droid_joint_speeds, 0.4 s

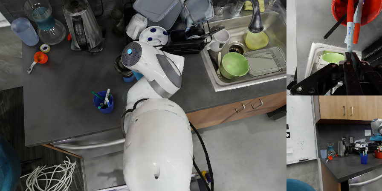R joints -23 -12 5 -145 -51 144 94, 463 -229 167, 16 -54 -83, 96 28 0, 8. Camera 99 -11 932, 36 -8 -93, -20 -98 1

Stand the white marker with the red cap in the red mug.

[0.00, 0.08, 0.04, -0.06, -0.16, 0.05, 0.23, 1.00]
